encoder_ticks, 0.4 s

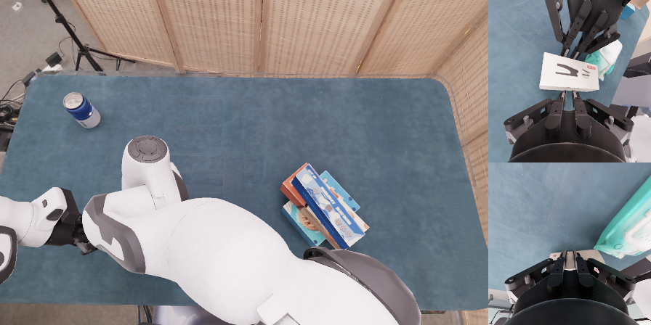R joints 34 39 17 -106 20 146 38, 383 286 50, -22 29 -93, -79 -61 0, 14. L joints -59 -45 109 -155 33 142 10, 313 357 53, 3 -52 -85, -65 -66 38, 14. Camera 262 -13 864, 35 5 -94, 13 -99 0
2440,2495,2241,844,2270,3710,2486,14,1375,1539,3288,280,2428,3665,2163,14

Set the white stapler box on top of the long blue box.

2443,2429,2251,842,2278,3649,2513,14,1508,1531,3114,262,2367,3577,2136,14
